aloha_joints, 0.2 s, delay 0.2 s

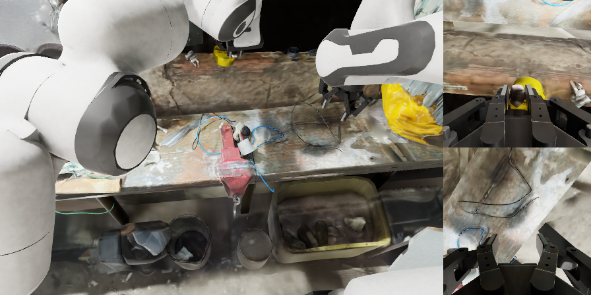R joints -3 -4 0 -137 -2 134 4, 490 -335 205, 1 -3 -100, -77 -64 1, 52. L joints -29 39 -3 -75 18 130 88, 711 -74 233, 35 3 -94, -12 99 -1, 22. Camera -6 0 799, 54 -3 -84, -5 -100 0
[-0.498, 0.686, -0.054, -1.301, 0.310, 2.261, 1.533, 0.26, -0.048, -0.067, -0.007, -2.386, -0.036, 2.334, 0.062, 0.62]

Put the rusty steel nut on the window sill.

[-0.535, 0.956, -0.069, -0.903, 0.343, 2.183, 1.709, 0.00, -0.049, -0.111, -0.009, -2.417, 0.002, 2.306, 0.020, 0.62]
